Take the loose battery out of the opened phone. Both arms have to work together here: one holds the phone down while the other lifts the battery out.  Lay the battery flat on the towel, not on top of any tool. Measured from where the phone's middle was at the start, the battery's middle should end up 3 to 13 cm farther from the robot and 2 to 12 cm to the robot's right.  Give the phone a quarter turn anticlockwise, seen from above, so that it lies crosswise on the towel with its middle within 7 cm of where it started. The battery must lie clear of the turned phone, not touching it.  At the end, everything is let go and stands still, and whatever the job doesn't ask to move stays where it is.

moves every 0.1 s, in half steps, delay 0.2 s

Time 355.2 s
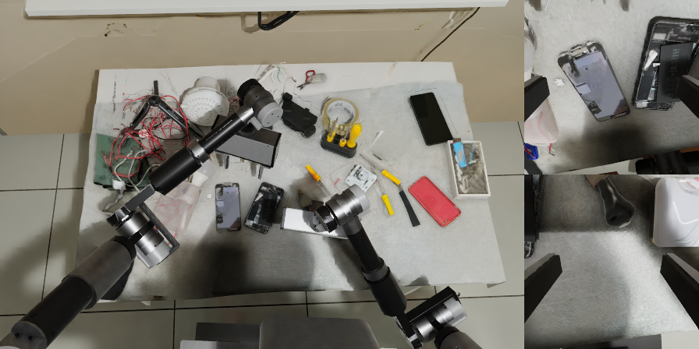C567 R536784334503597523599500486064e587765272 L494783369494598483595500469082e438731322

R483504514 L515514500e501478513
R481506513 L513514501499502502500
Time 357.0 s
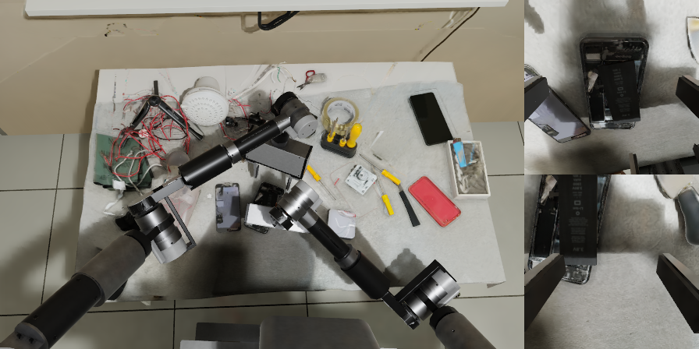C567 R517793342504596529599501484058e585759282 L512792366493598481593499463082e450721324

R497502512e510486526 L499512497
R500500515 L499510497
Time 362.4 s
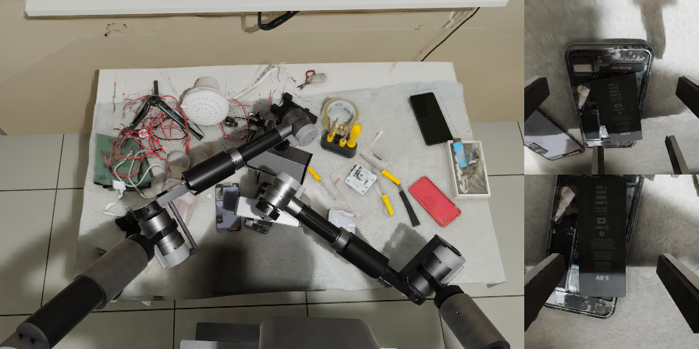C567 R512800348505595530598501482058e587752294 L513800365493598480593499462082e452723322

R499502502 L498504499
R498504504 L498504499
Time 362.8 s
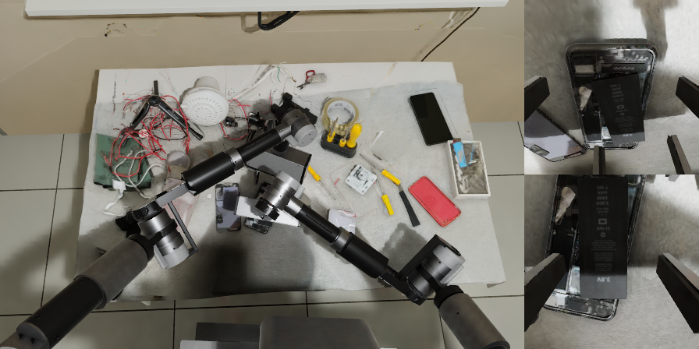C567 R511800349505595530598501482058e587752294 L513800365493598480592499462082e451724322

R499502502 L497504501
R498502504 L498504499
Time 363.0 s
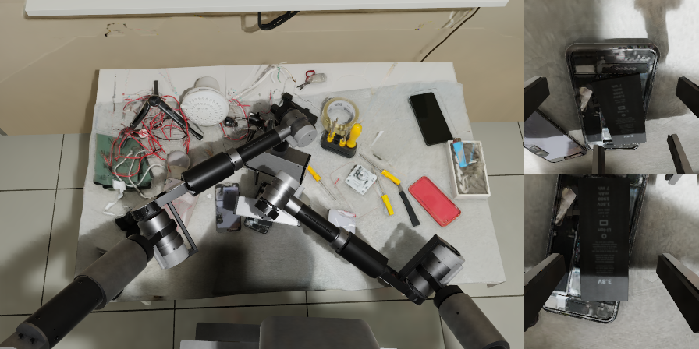C567 R511801349505595530598501482058e587752294 L512801365493598480592499462082e451724322

R498504504 L498504499
R499504502 L500506500
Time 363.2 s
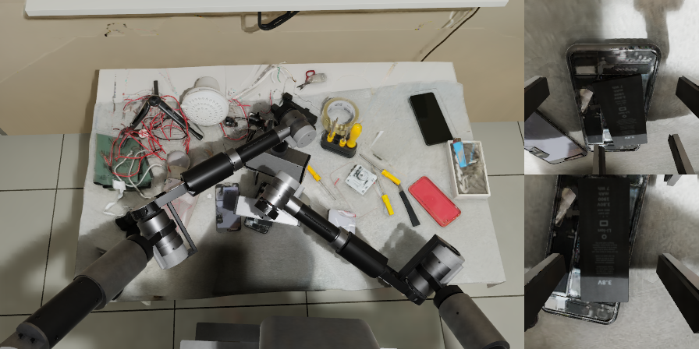C567 R511801349505595530598501482058e587752294 L512801365493598480592499462082e451724322

R497504501 L500504500
R497504503500502500500 L500504500
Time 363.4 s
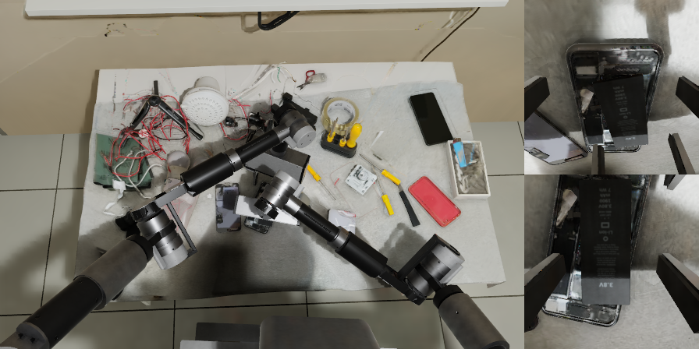C567 R511801350505595530598501482058e586752294 L512802365493598480592499462082e451725322

R498504504 L500506500
L500504500
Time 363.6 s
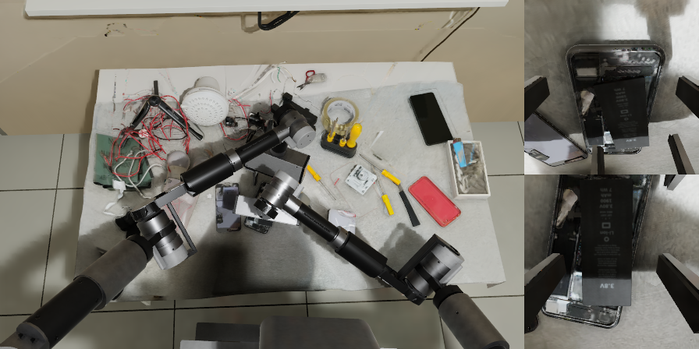C567 R511801350505595530598501482058e586752294 L512802365493598480592499462082e451725322

R499502502 L500504500
hold
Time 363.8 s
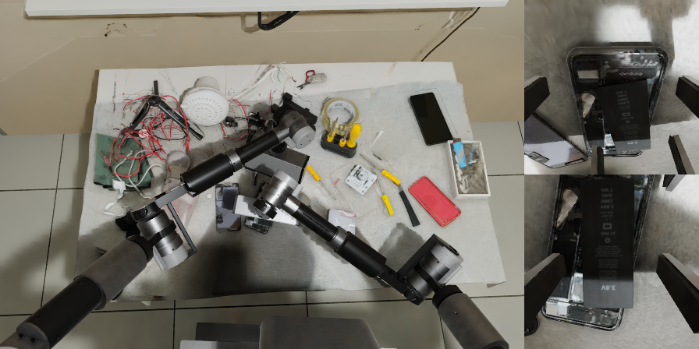C567 R511802350505595529598501482058e586752294 L511803365493598480592499462082e451725322

L501504498
L501504498
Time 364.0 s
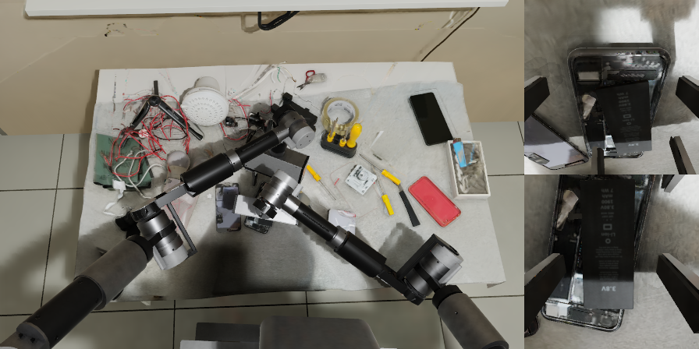C567 R511802350505595529598501482058e586752294 L511803365493598480592499462082e451725321

L500504500
L500504500
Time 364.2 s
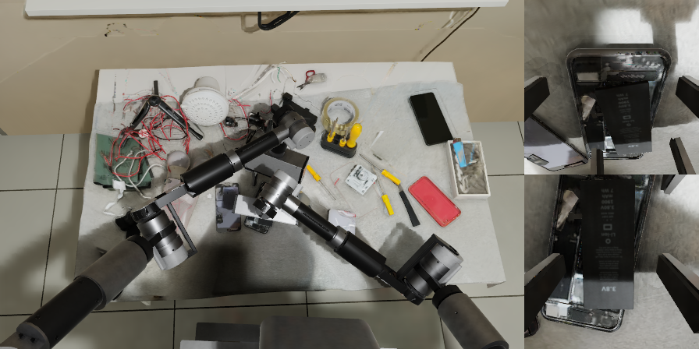C567 R511802350505595529598501482058e586751294 L511804365493598480592499462082e451725321

L500504500
L502504501
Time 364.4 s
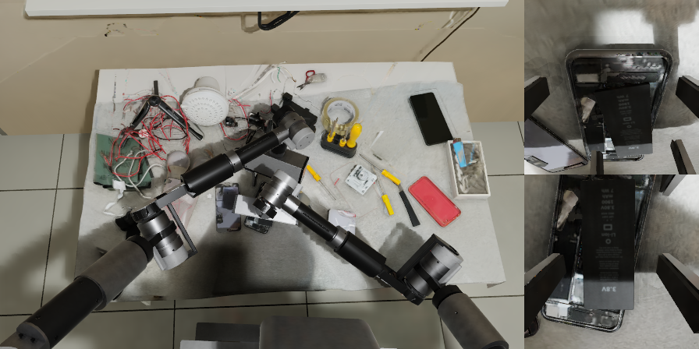C567 R511802350505595529598501482058e586751294 L511804365493598480592499462082e451725321

L502504501
L500502500
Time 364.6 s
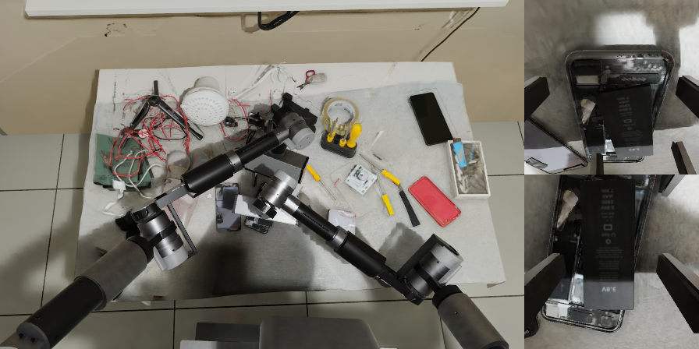C567 R511802350505595529598501482058e586751294 L511805365493598480592499462082e451725321

L501504498
L501504498
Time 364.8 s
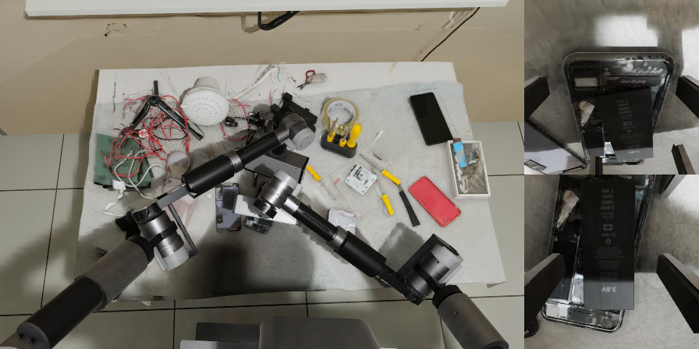C567 R511802350505595529598501482058e586751294 L511805365493598480592499462082e451725321

L500504500
L500504500
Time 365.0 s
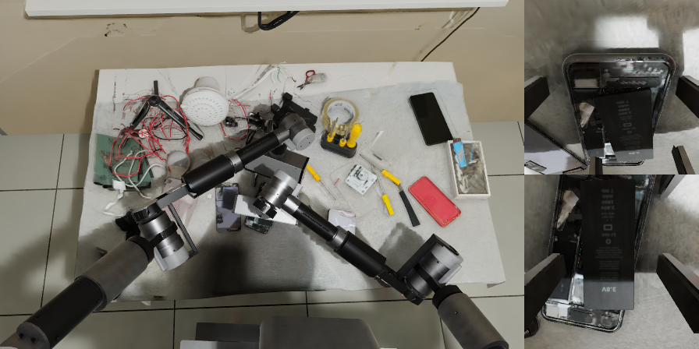C567 R511802350505595529598501482058e586751294 L512805365493598480592499462082e451725321

L500504500
L500506500e510504493
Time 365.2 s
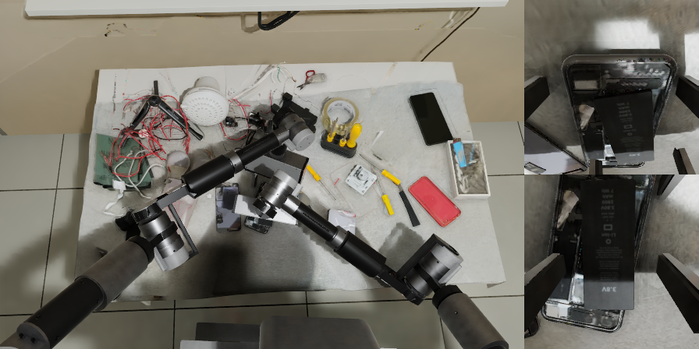C567 R511802350505595529598501482058e586751294 L511806365493598480592499462082e451725321

L501504498e510504493
L503504497
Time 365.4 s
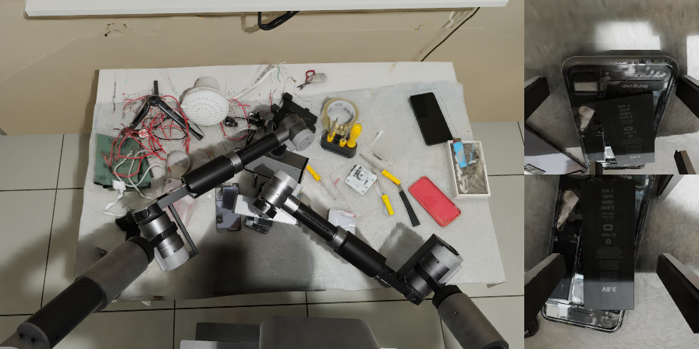C567 R511802350505595529598501482058e586751294 L511806365493598480592499462082e452725321

L500500500
L500500500
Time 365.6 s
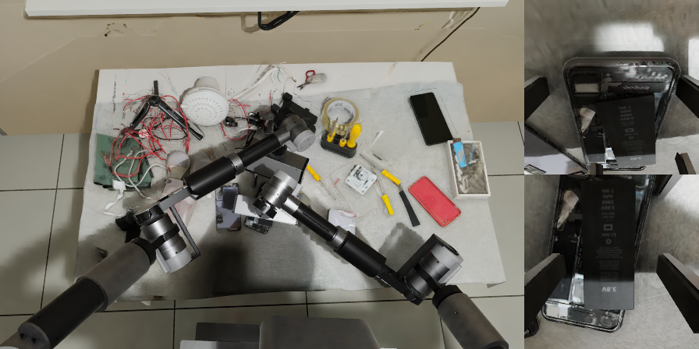C567 R511802350505595529598501482058e586751294 L511807365492598481592500462082e452726320

hold
L501498498
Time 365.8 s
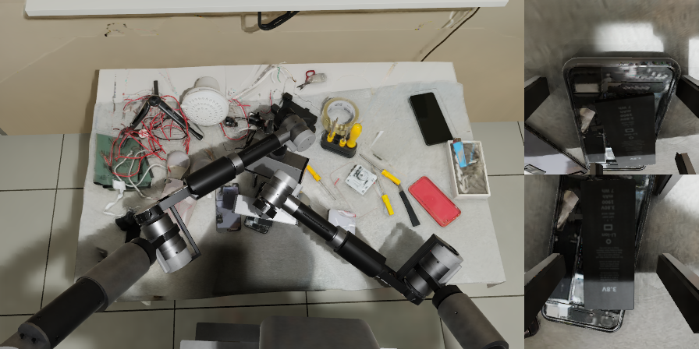C567 R511802350505595529598501482058e586751294 L511807365492598480593500462082e452726320

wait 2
L501498498
L500496500
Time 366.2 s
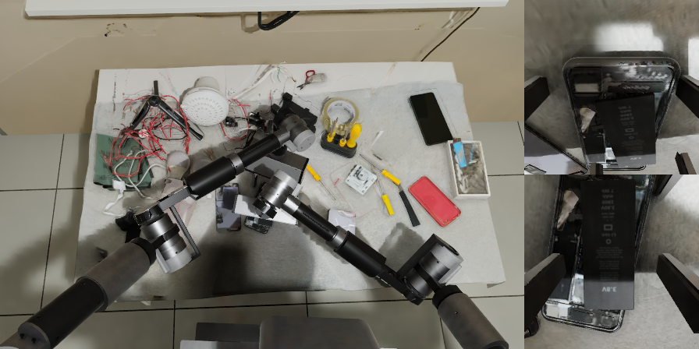C567 R511802350505595529598501482058e586751294 L511806365492598480592500462082e452726320

L500498500500498500460
L500498500500498500460
L500498500500500500460
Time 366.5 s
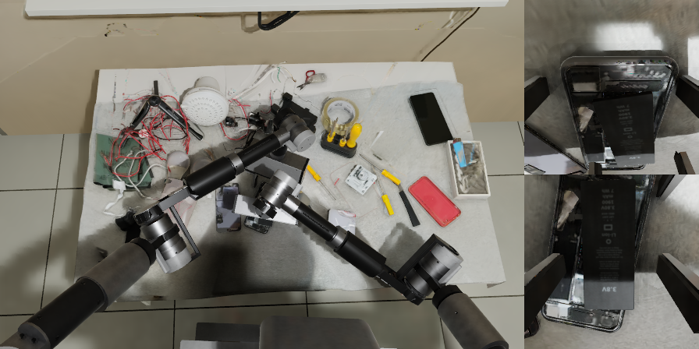C567 R511802350505595529598501482058e586751294 L512806365492598480592500462082e452726320

L499498502500500500460
L499498502500500500460
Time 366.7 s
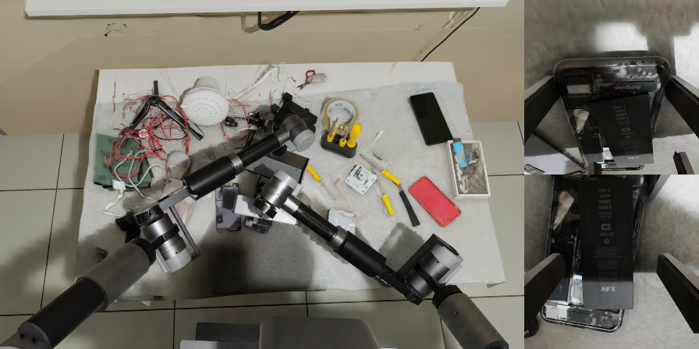C567 R511802350505595529598501482058e586751294 L512806365493598480593499462067e452726320

L500500500
L500504500
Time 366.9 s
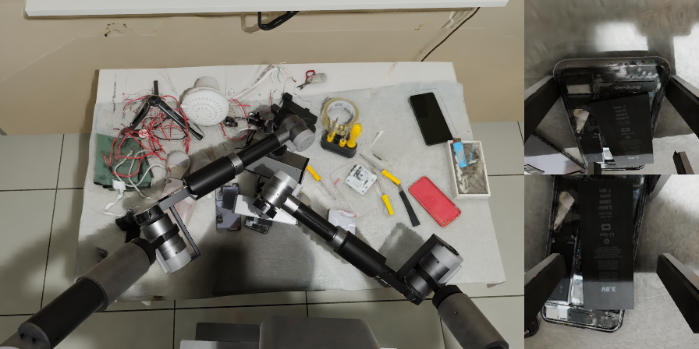C567 R511802350505595529598501482058e586751294 L512806365493598480593499462067e452726320

L501504498
L500502500
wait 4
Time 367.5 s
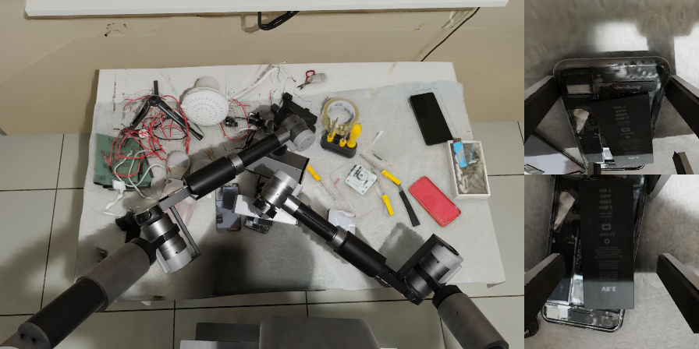C567 R511802350505595530598501482058e586751294 L512806365492598480593499462067e452726320

R500502500
R500504500500498500500
R499504502500496500500
R499506502
hold
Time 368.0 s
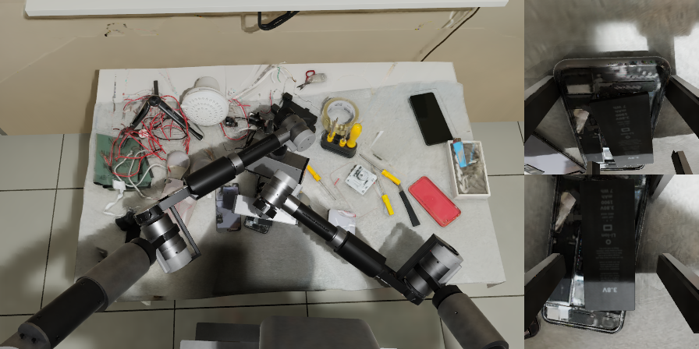C567 R510802350504595530598501483058e586751294 L512806365492598480593499462067e452726320

R500504500500498500500
R497504501
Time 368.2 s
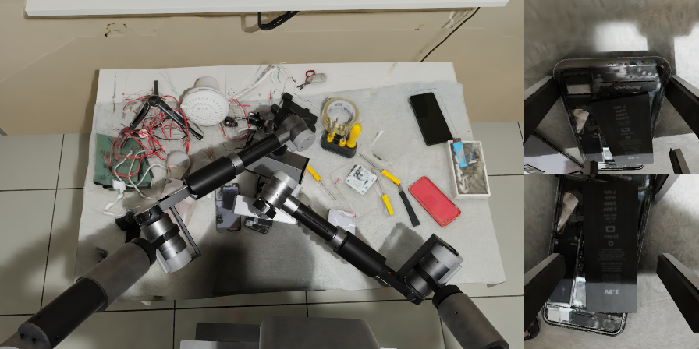C567 R510802351504595530599501483058e586752294 L512806365492598480593499462067e452726320

R499504502
R500504500500498500500
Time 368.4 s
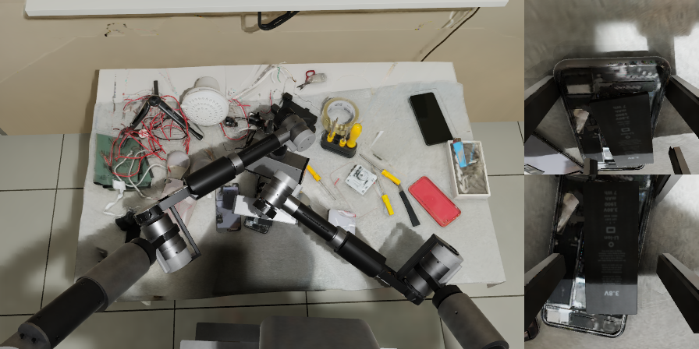C567 R510803351504595530599501484058e586752294 L512806365492598480593499462067e452726320

hold
R500504500
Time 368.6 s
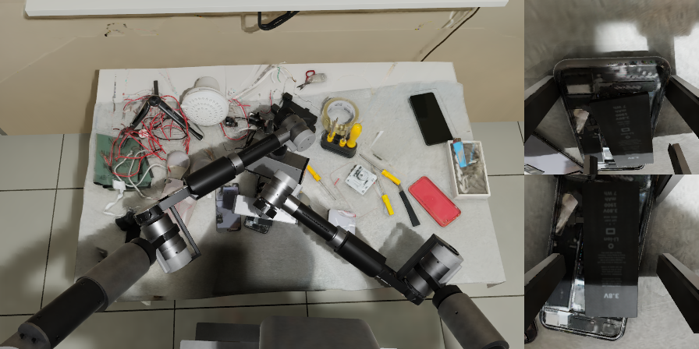C567 R510803351504595530599501484058e586752294 L512806365492598480593499462067e452726320

R500506500
R500506500
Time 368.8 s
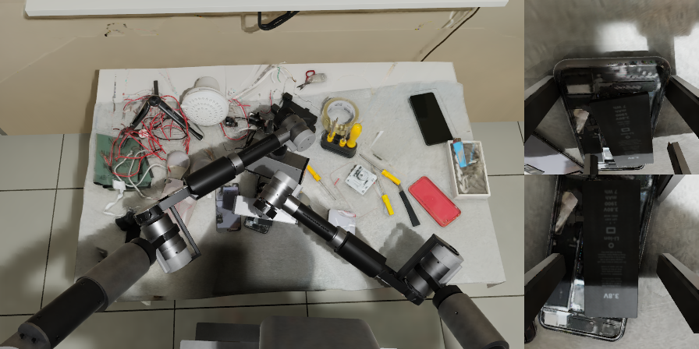C567 R510803351504595530599501485058e586752294 L512806365492598480593499462067e452726320

hold
R500502500
